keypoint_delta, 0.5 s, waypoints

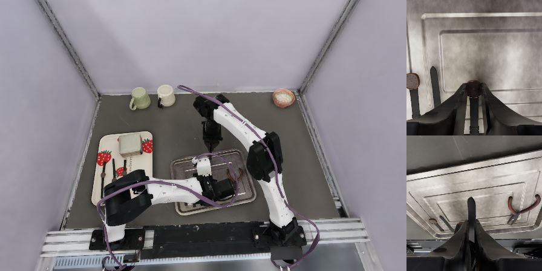R 44 807 447, -1 100 2, 100 1 -3, 8. L 14 881 304, -9 73 67, 98 -5 19, 19. Camera 918, 1 85 53, 100 -1 0

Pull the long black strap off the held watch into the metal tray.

R500508502511500492495499493 L493502504469498500507495506
